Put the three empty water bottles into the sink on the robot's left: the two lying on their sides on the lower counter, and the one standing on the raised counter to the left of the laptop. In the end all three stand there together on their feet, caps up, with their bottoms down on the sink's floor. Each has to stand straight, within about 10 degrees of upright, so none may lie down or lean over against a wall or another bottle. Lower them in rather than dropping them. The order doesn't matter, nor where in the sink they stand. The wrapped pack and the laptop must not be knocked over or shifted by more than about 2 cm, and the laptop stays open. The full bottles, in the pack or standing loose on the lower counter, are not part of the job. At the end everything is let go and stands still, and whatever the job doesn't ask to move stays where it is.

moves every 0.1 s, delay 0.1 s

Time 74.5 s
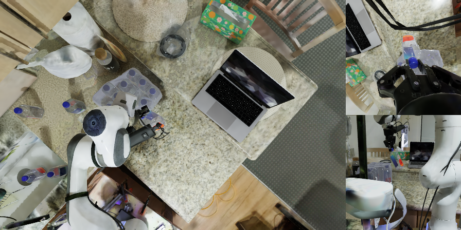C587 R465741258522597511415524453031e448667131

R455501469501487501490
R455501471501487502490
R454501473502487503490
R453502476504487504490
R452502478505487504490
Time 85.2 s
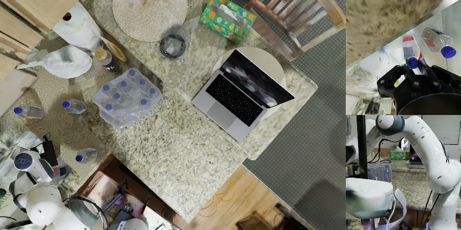C587 R313830202466593489529499404031e412697162

R496509504
R497507503
R498504502
hold
hold
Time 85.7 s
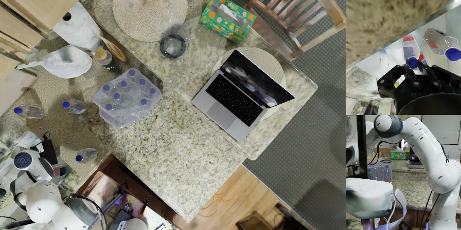C587 R312833203467594490531501405031e410699162

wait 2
R501499499
hold
R501499499
R501499499
R501499499
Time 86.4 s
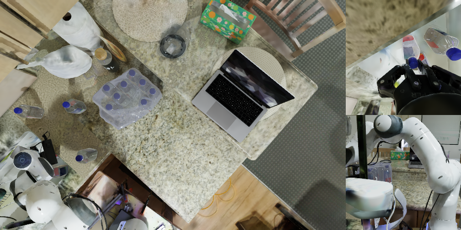C587 R312833203467594490530500405031e410699162

R501499499
R501499499
R501499499
R501499499
R501499499
R501499499
R501499499
R501499499500500499529
R501499499500500499529
R501499499500500500529
R501498500500500500521
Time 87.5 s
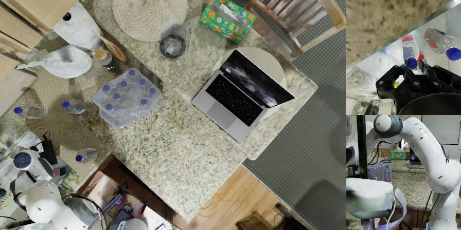C587 R312833203467594490530500405047e410699162

R501498501500500500513
R501498501
hold
hold
hold
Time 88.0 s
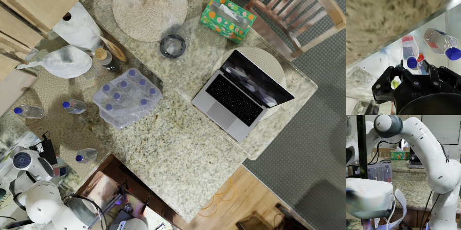C587 R312832203467594490530500405060e410699162

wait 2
R502491500
R504481500
R506469501
R508461500
R509456498
R510455496
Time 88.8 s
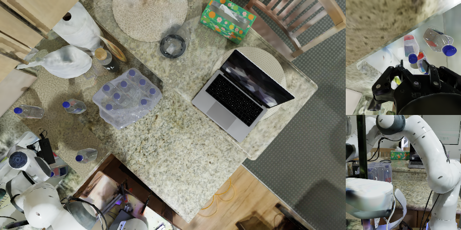C587 R313825205468594490531501405060e412695160

R510455494
R510456494
R509457493
R509457494
R508458494
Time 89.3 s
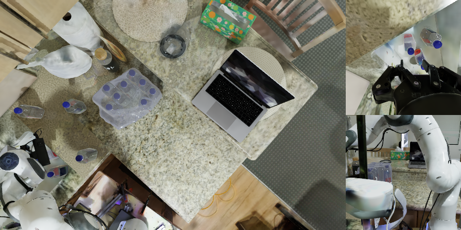C587 R316806206468594491530501405060e419685154

R508458495
R506470495
R504483495
R501494494
R499500494
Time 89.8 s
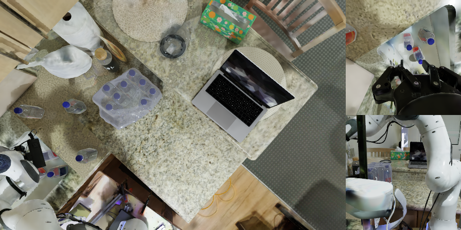C587 R318796206469595491530501405060e422680149

R498501494498499502500
R498500496498499503500
R498499497
R498499499
hold
